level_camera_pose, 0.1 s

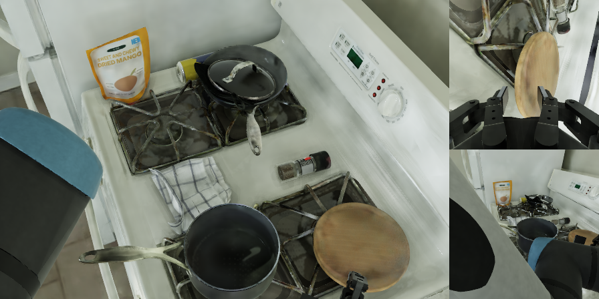R 218 801 309, 31 57 76, 23 -82 52, 40. Camera 866, 0 79 61, 100 0 0
R554700327531557576523418552040

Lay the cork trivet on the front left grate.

R556703330531558576522418553040
